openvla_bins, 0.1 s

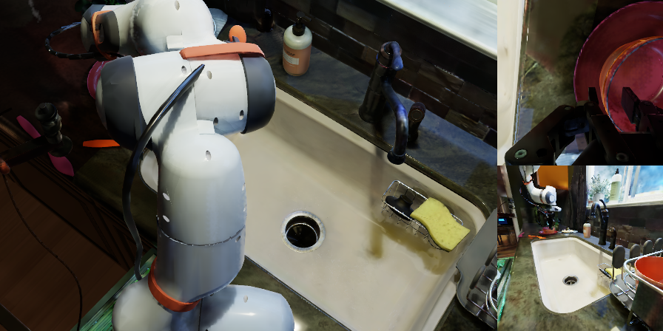R -236 -214 1309, -16 42 89, -89 -45 5, 32. Camera 1098, 0 -50 -87

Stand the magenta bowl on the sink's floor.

128 127 129 128 128 128 92
